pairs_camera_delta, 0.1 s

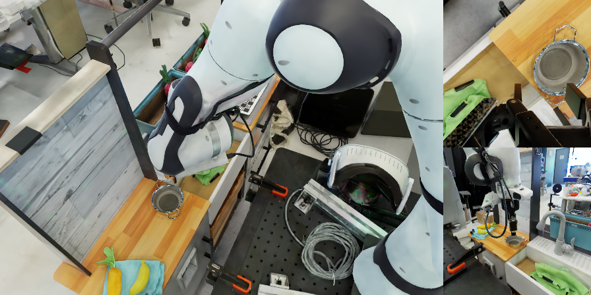R -110 84 933, -12 63 76, -90 26 -35, 49. Camera 915, 0 -61 -79

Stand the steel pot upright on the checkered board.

position x=-10 y=+22 z=+18 rotation rx=-1.2 ry=+1.3 rz=+2.3 grip=-1
